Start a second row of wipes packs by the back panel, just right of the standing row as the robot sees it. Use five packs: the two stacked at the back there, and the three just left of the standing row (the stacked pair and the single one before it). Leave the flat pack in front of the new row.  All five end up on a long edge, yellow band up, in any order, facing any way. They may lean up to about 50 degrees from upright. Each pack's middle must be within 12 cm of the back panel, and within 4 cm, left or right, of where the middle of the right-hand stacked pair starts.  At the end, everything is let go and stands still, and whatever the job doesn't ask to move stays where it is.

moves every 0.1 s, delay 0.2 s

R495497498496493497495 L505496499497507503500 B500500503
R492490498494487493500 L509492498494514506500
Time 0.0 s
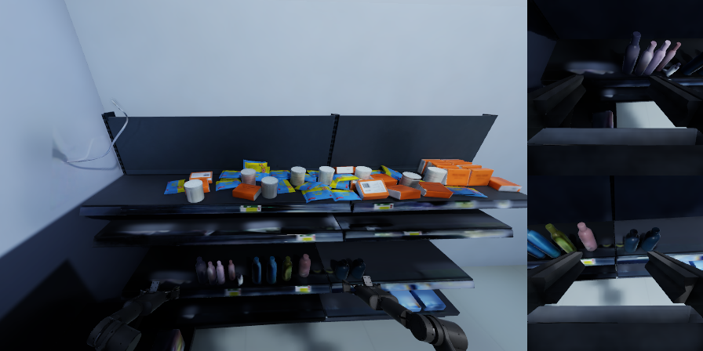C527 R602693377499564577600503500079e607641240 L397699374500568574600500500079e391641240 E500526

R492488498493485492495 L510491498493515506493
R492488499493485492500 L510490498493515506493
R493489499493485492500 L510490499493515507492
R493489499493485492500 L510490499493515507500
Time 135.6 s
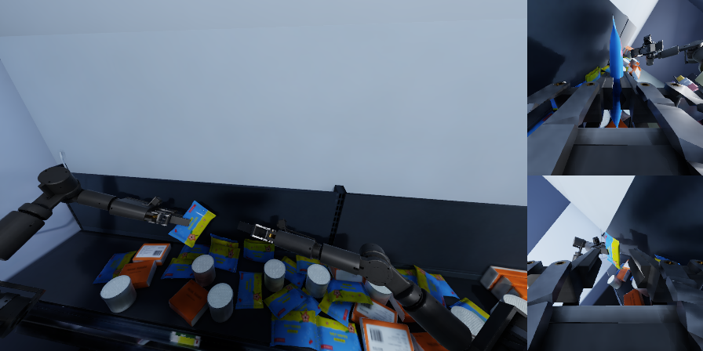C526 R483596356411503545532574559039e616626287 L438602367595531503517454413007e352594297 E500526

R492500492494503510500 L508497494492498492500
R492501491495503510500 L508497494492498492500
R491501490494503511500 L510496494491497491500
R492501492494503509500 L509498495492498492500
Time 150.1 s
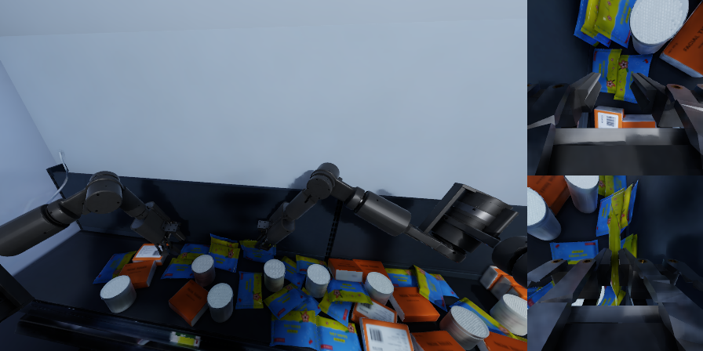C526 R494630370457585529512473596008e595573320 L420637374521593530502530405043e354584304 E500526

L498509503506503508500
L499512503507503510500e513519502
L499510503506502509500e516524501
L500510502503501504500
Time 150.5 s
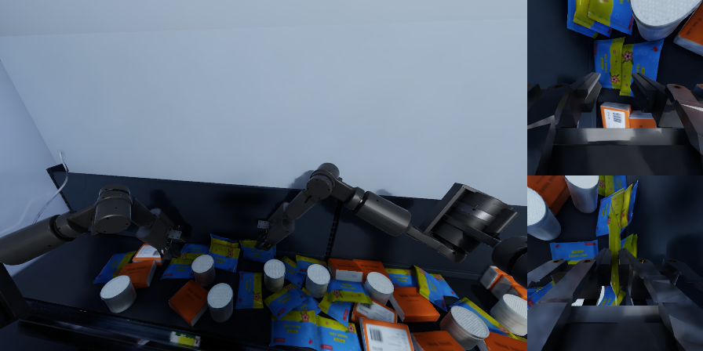C526 R494630370457585529512473596008e595573320 L419642375509592539493539408043e356586305 E500526

L501510501
L500509501
L500508501e507517496
L500507501e509519496
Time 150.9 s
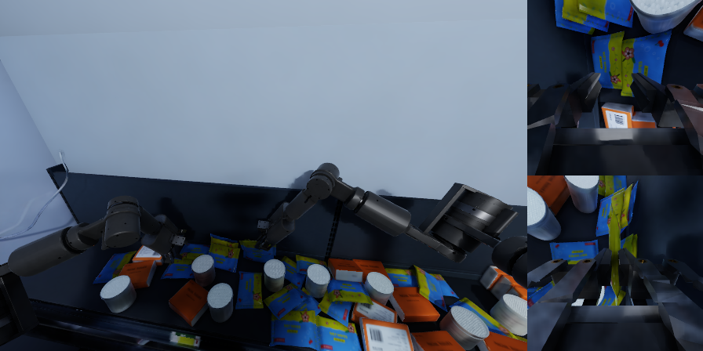C526 R494630370457585529512473596008e595573320 L420645376505591542489543410043e360593305 E500526

L500508500
L499507500
L500505501
L500505501
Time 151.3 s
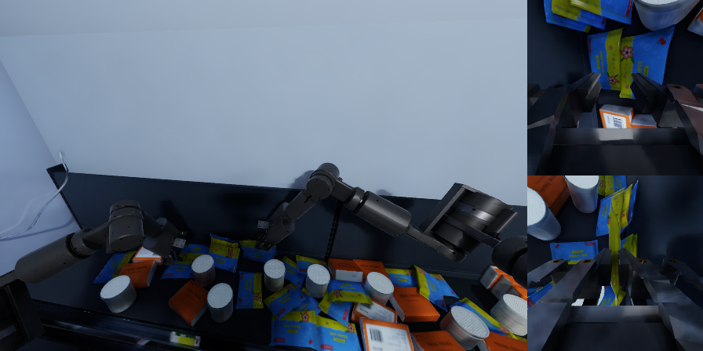C526 R494630370457585529512473596008e595573320 L420649376505591542489542410043e362598303 E500526

L500504501e506511497
L500504500e507512497
L501505500
L500504501
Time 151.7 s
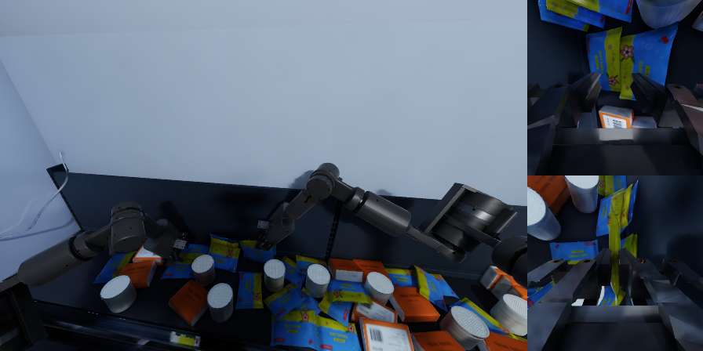C526 R494630370457585529512473596008e595573320 L420650376505591542488542410043e363600303 E500526

L500504500
L500504500
L500504501
L500504501
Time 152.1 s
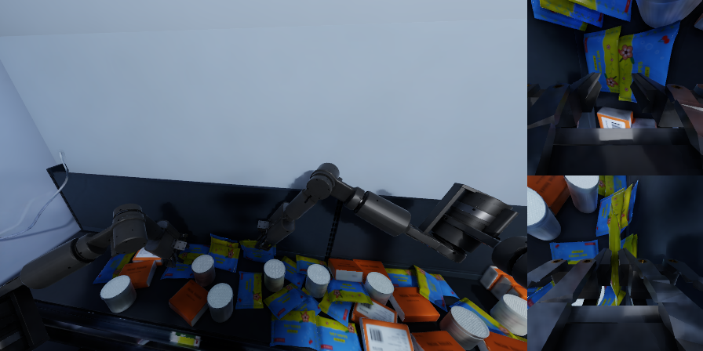C526 R494630370457585529512473596008e595573320 L420652376505591542489542410043e364602302 E500526

L500504500e504508498
L500504500e505508497
L501504500
L500502500
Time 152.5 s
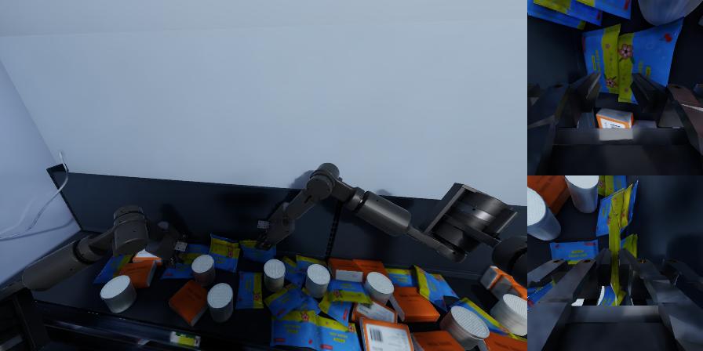C526 R494630370457585529512473596008e595573320 L420653377505591542488542410043e364603301 E500526

hold
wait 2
R500506501 L500502500
R500512503498500500500 L500503500
R500511502 L500503500
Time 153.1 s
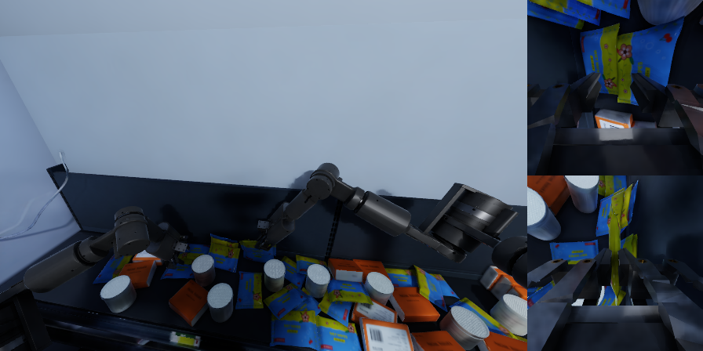C526 R494630370457585529512473596008e595573320 L420654377505591542489542410043e365604301 E500526

R500511502497500501500 L500502500
R500513502497500501500
R500511501
R501511502498500500500
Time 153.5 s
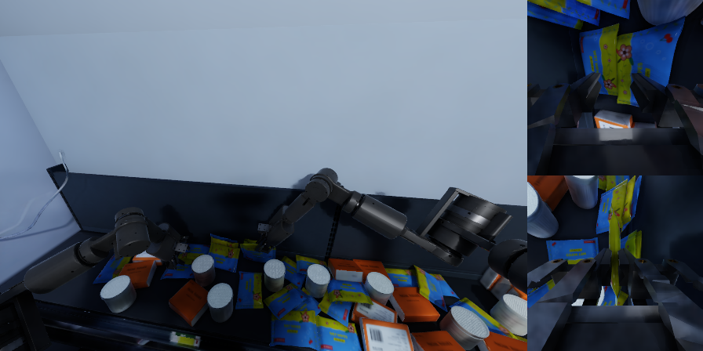C526 R494635371457586526512476596008e594575320 L420655377505591542489542410043e365605301 E500526

R501514503497500500500
R500511502
R500511502498500501500
R500513503497500501500
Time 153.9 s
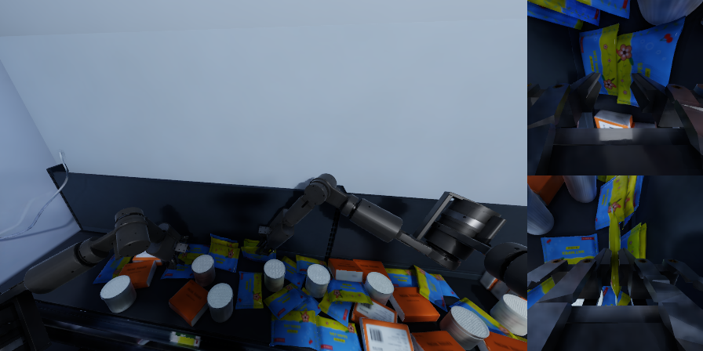C526 R494640372457587524512480597008e593578319 L420655377505591542489542410043e365605301 E500526

R500511502
R500509501 Le504504499
R500509500 Le504504499
R500509500
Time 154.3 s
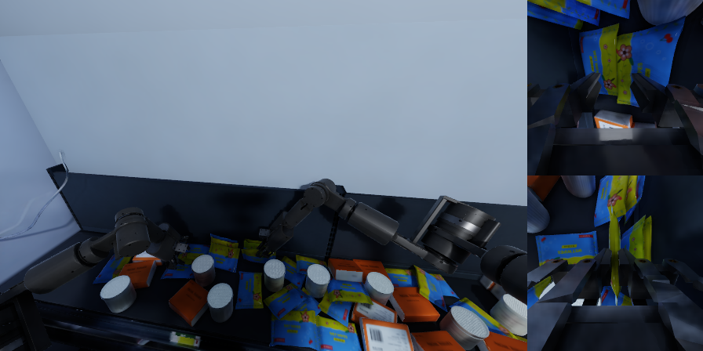C526 R494645373455587521512483598008e592580318 L420655377505591542488542410043e365605301 E500526

R500509501
R500505501500500500514 L500502500
L500504500
R500501500500500500512 L500505500
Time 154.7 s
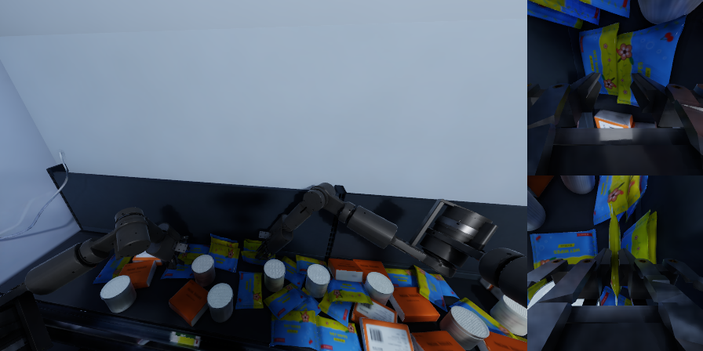C526 R494648373455587521512483598009e592582318 L420655377505591542488542410043e365606300 E500526

L500505500
R501499503503500499500 L500505500
R501496506507500499500 L500505500
R501496507508500499500 L500505500
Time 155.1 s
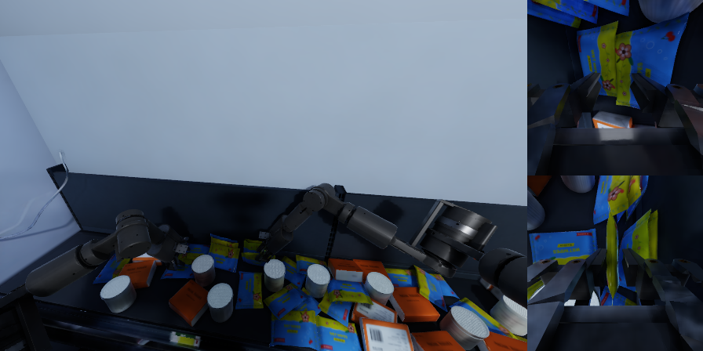C526 R494648373456587522512482598021e592582318 L420656377505591542489543410043e365606300 E500526

R502497507508500499500 L500504500
R502497507508500499500 L499503498
R501497507507500499500 L498501496
R501496507507500499500e503505499 L497501495
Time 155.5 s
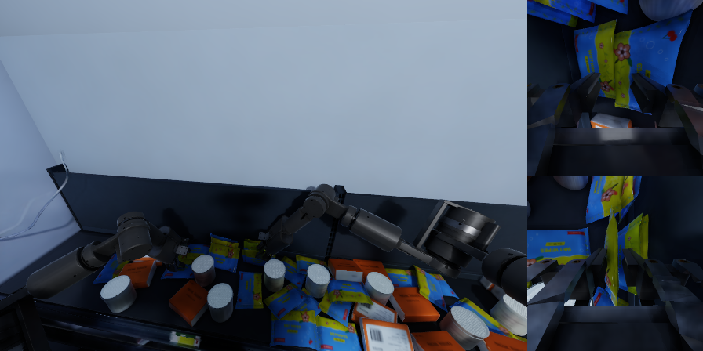C526 R494647376457584531512471595021e594582318 L420658377505591542489543410043e365607299 E500526

R502496506508500499500e503506499 L498501495
R501495503505500499505 L499501497
R500495499502500499505
R500494499 L499500499
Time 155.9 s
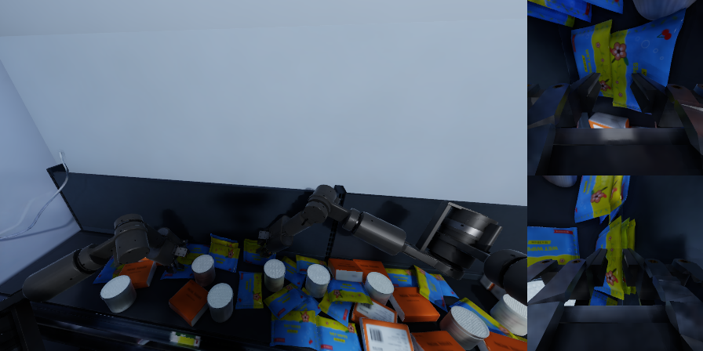C526 R495644379458581541512460591022e596583318 L419658375505590543488543410043e365608298 E500526

R500495499
R500496498
R500496498 L499501499
R500496499501500500500
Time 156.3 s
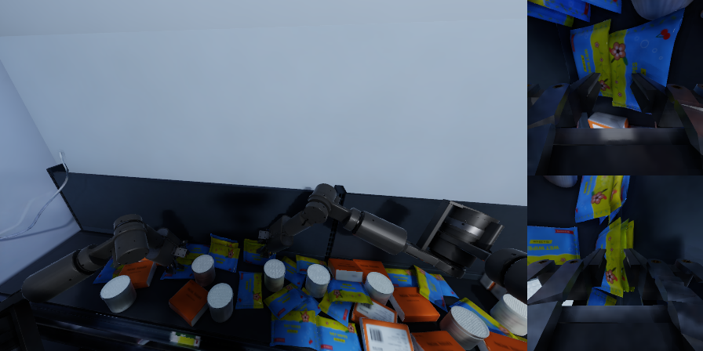C526 R495643378459581542511459591025e596582318 L419658375505590542488543410043e364608298 E500526

R500497499
R500498499
R500498499
R500497499 L500500499
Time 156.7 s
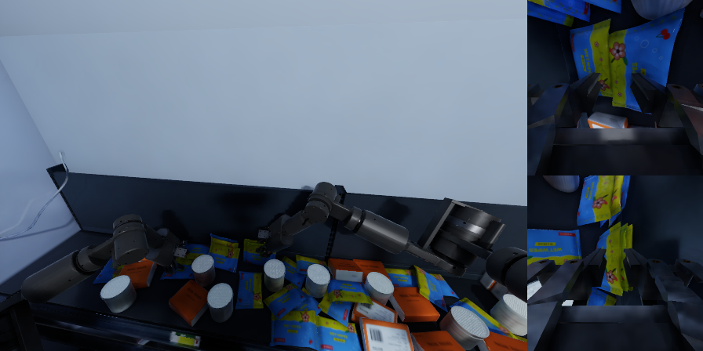C526 R494641378458580542511458590025e597581318 L419658375505590543489543410043e364608298 E500526

R500497499501500500500
R500497499
R500497500 L500500499
R500497500
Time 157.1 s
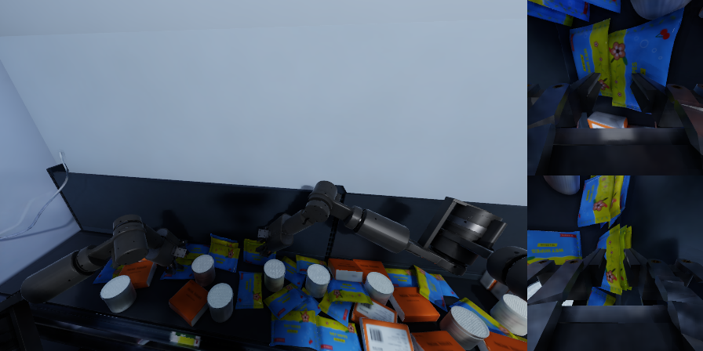C526 R494639377458580543511458590025e597581318 L419658375505590542489543410043e364608298 E500526

R500497499
R500497499 L499501500
L499501499
hold
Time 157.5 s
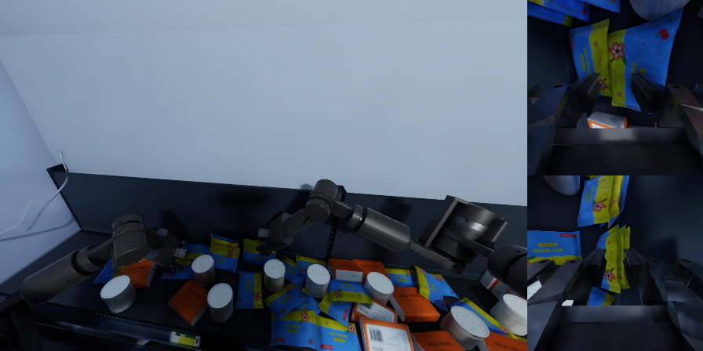C526 R494638377459580543511457590025e597580319 L419658375505590542489543410043e364608298 E500526

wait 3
L500501499
L499502498
L499502498
L499502497
L499501496
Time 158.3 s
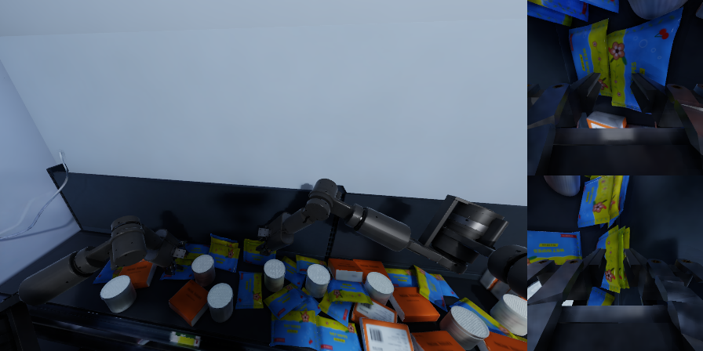C526 R494638377459580543511457590025e597580319 L419658374505590543489543411043e364609297 E500526

L499501496
L499501498
L499501498
L499501496
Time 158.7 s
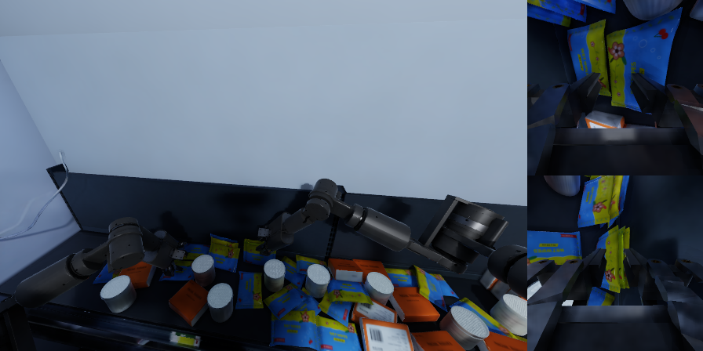C526 R494638377459580543511457590025e597580319 L419658373506590543489543411043e363609296 E500526

L499501496
L499501498
L499501497
L499501496
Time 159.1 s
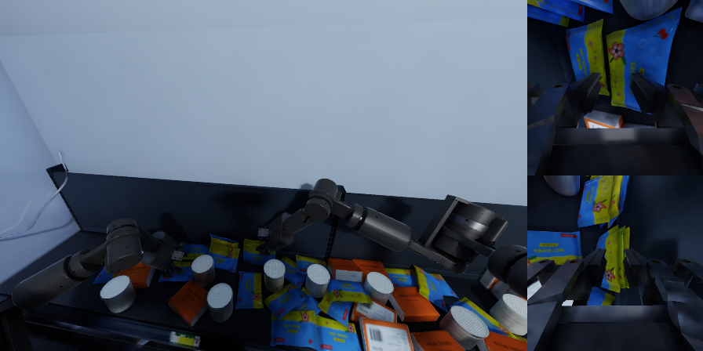C526 R494638377459580543511457590025e597580319 L418658372506590543489543411043e362609296 E500526

L498501496
L499501497
hold
hold
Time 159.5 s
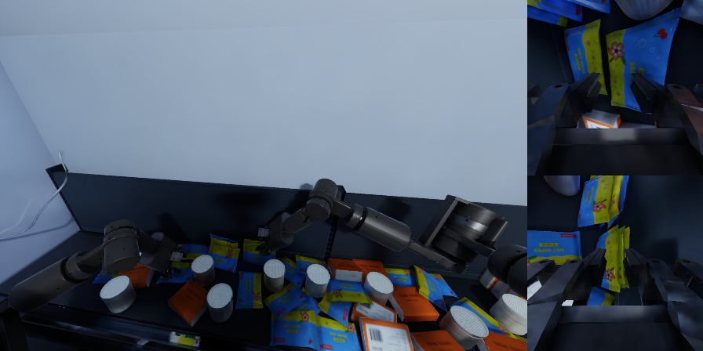C526 R494638377459580543511457590025e597580319 L418658371506590543489543411043e361609295 E500526

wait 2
L498501499
L496501498
L496501497
L496501497
L497498498
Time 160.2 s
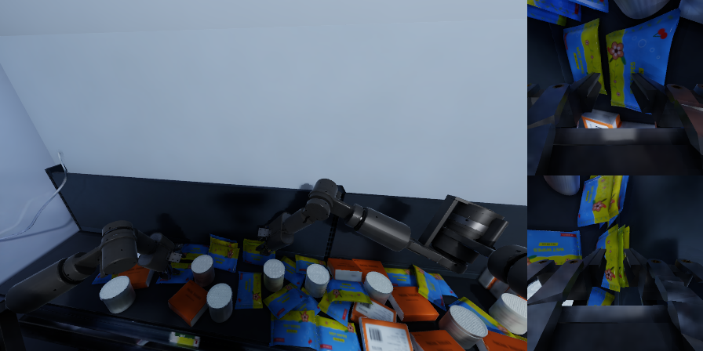C526 R495638377459580543511457590025e597580319 L417658370506590543489543411043e361609295 E500526

L499495499
L500494500
L500493501
L500494502
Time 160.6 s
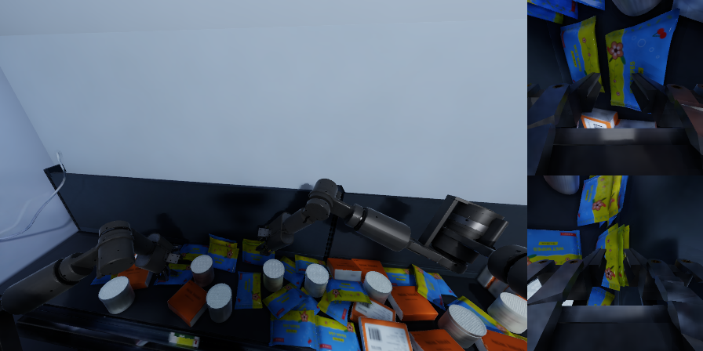C526 R494638377459580543511457590025e597580319 L415658369505591542489542410043e360609294 E500526

L500494502
L503495506499497499500
L505496510498494499500
L506496510499494499500
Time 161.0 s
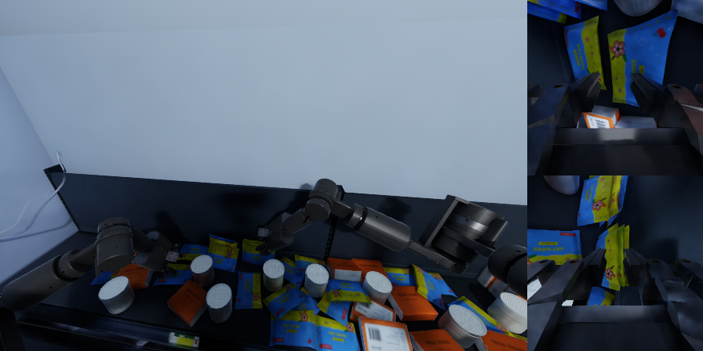C526 R494638377459580543511457590025e597580319 L415656369504591542489542410043e360608296 E500526

L505497510499495499500
L504498510498495499500
L505498509499495499500
L504498507499496499500
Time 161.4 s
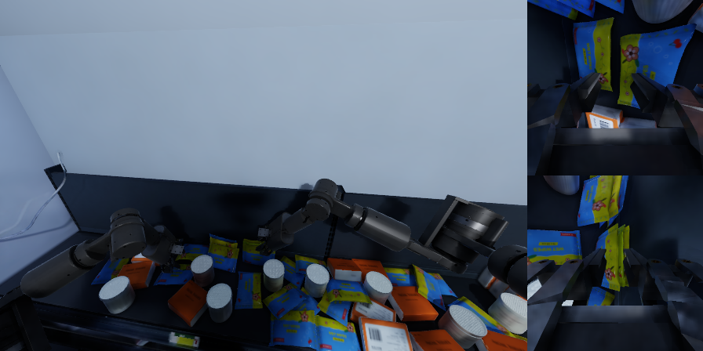C526 R494638377459580543511457590025e597580319 L417655373502592539498540408043e366606300 E500526

L503499507499496499500
L503499507500496500500
L503500506499497500500
L503500506499497499500
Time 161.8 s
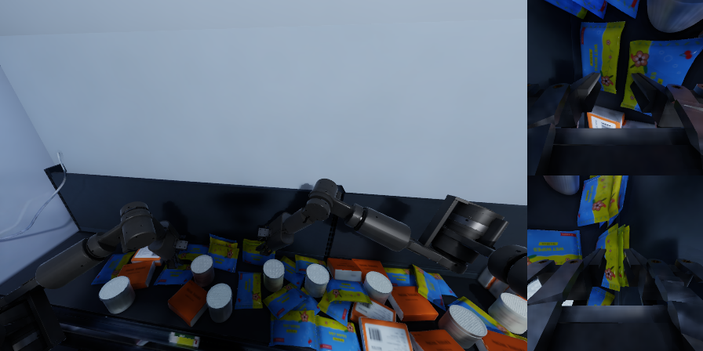C526 R494638377459580543511457590025e597580319 L419654376501593538505538408043e370605303 E500526

L502499506
L502499505500498500500
L502500504
L502500503500498499500
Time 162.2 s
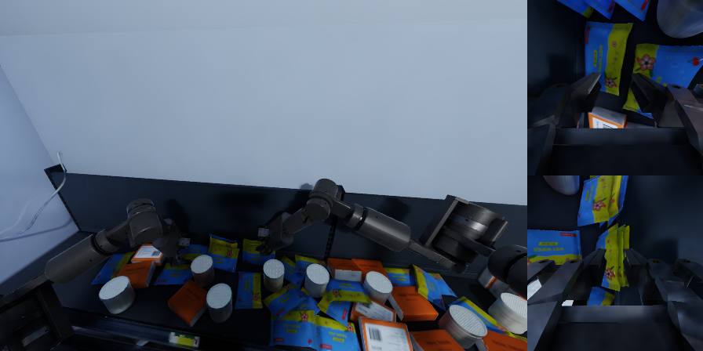C526 R494638377459580543511457590025e597580319 L419654378500593537508537407043e372604305 E500526

L502501503
L501501504499498500500e501495504
L501501504e502495504
L502500504500498499500
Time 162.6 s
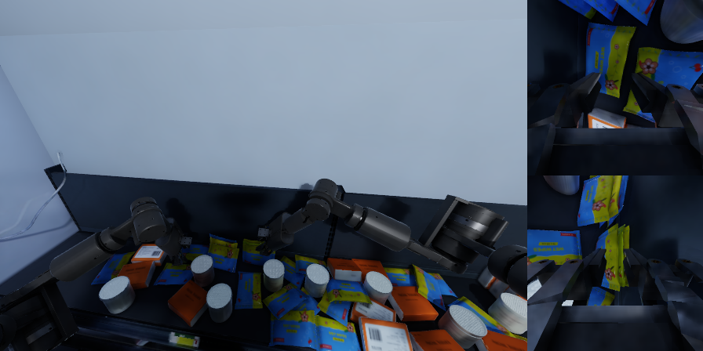C526 R494638377459580543511457590025e597580319 L420654380499593536511536407043e374604305 E500526

L502501503
L501501503500498500500
L501501504499498500500
L502501504499498499500
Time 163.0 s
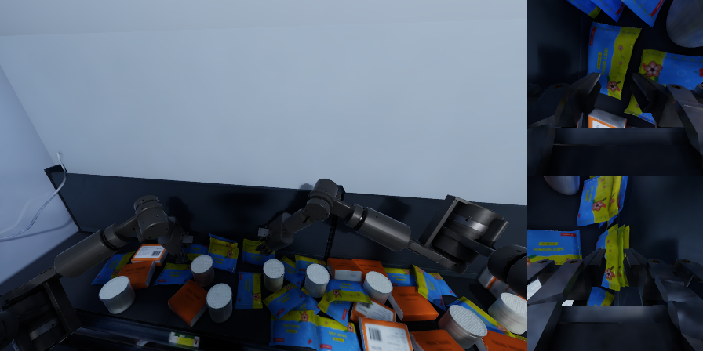C526 R494638377459580543511457590025e597580319 L421655381499594535515535407043e375603307 E500526

L502501504
L501501502
hold
hold
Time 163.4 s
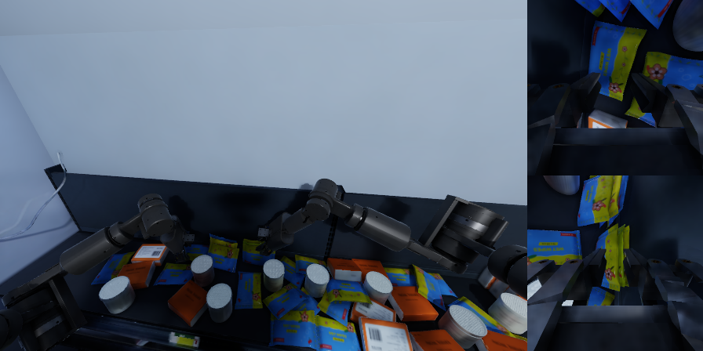C526 R494638377459580543511457590025e597580319 L421655382498594534517534407043e376602307 E500526

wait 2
L500502501
L500504501
L500505500
L500506500
L500506500
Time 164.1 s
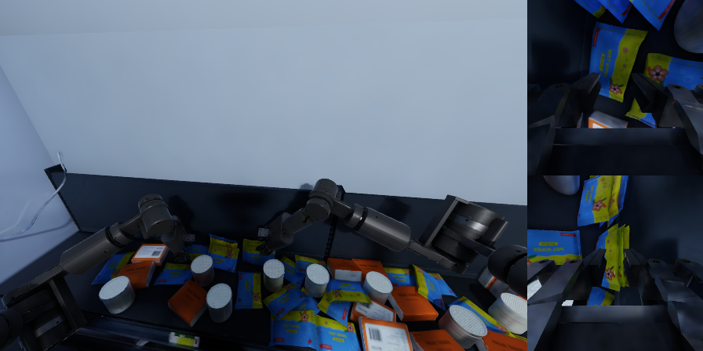C526 R494638377459580543511457590025e597580319 L421656383499594535517534408043e376603307 E500526

L500506500
L499505501
L500505500
L500504500
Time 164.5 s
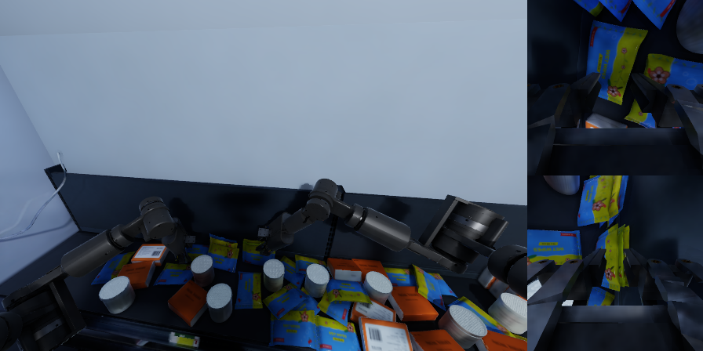C526 R494638377459580543511457590025e597580319 L421658383499594535517534408043e376604307 E500526

L500503500
L500504500
L500504500
L500503501
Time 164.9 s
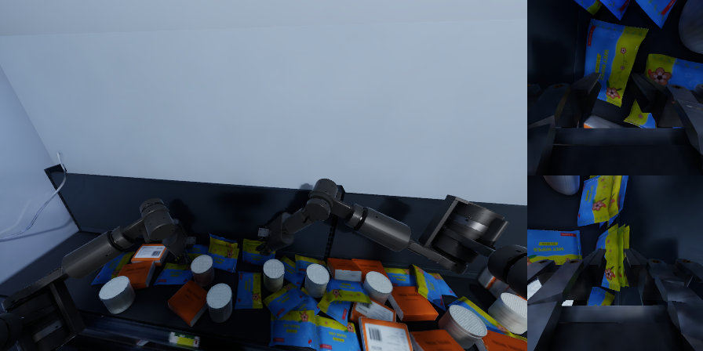C526 R494638377459580543511457590025e597580319 L421660383499594535517534408043e376604306 E500526

L500503502
L500503501
L500502502
L500501503
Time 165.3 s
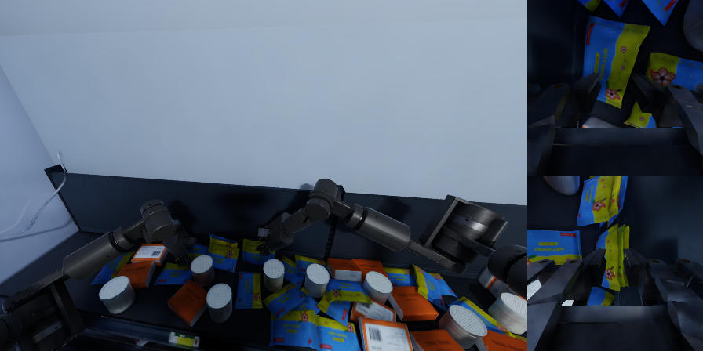C526 R494638377459580543511457590025e597580319 L421661383499594535517534408043e376605306 E500526

L500500503
L499500503
L499500504
L499500504
